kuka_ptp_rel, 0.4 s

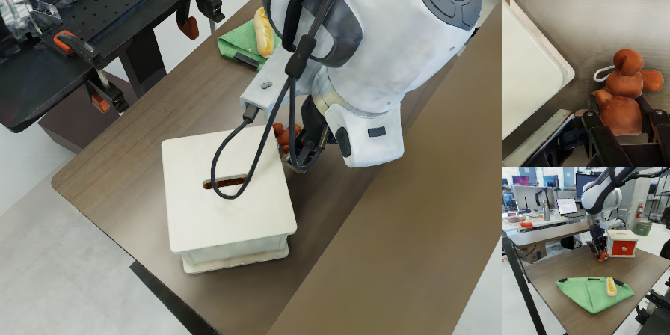R joints -1 65 2 -69 -7 120 -7, 671 3 15, -26 -6 -96, -22 97 0, 38. Camera 816 -264 542, -30 33 -89, 74 67 0

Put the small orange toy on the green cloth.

PTP_REL {A1 0.25, A2 -3.07, A3 0.13, A4 0.98, A5 0.29, A6 -4.02, A7 -0.14}
GRIP(0.0)
